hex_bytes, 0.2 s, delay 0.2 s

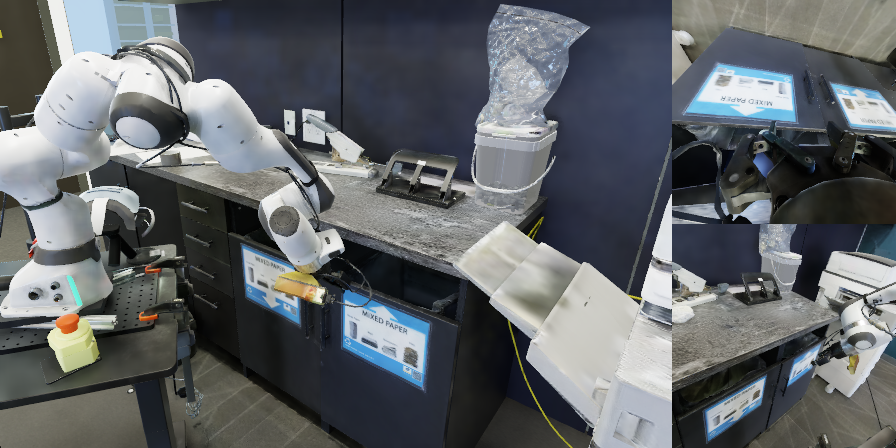R -16 631 1063, 28 79 55, -88 -1 47, 88. Camera 493, 0 39 92, 100 0 0

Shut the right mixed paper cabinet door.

7FF7F87FD800800800000
